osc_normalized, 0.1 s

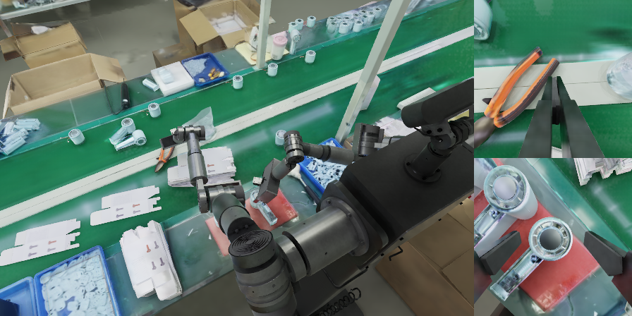R 366 147 87, 25 27 -93, 73 -69 0, 72. L 807 335 58, 59 -3 -81, -6 -100 0, 0. Camera -120 513 1137, 52 -29 -80, -48 -88 0

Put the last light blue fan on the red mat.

[0.001, 0.000, 0.030, 0.000, 0.000, 0.000, -0.32, 0.000, 0.000, 0.000, 0.000, 0.000, 0.000, 1.00]
